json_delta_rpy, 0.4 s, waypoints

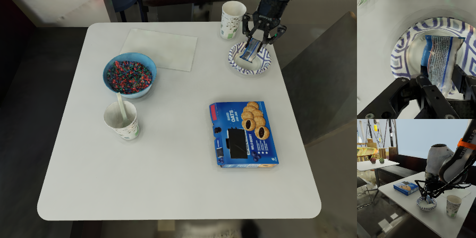R 530 76 76, 15 -13 -98, 61 79 -1, 39. Camera 1027 -247 580, -45 5 -89, 13 99 0

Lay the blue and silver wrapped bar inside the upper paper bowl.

{"arm": {"position": {"x": 8.0, "y": 2.3, "z": -24.7}, "rotation": {"roll": 0.6, "pitch": -0.5, "yaw": -0.7}, "grip": 0.33}}
